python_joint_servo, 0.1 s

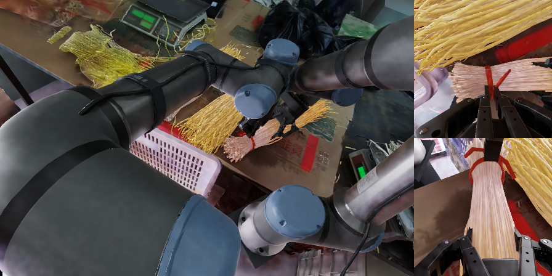R joints -125 -102 -126 -67 118 -136, 275 -518 39, -5 59 -81, 100 8 0, 59. L joints -148 -131 -67 -71 85 -63, 266 -412 103, -7 -7 -100, 8 -100 6, 10. Camera 9 1 690, 42 -38 -83, -46 -87 17
right.servo_j([-2.177, -1.775, -2.202, -1.174, 2.052, -2.382])
right.gripper.move(0.059)
left.servo_j([-2.583, -2.290, -1.171, -1.233, 1.481, -1.101])
left.gripper.move(0.010)

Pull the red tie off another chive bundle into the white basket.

right.gripper.move(0.027)
left.servo_j([-2.581, -2.281, -1.160, -1.249, 1.482, -1.099])
left.gripper.move(0.000)
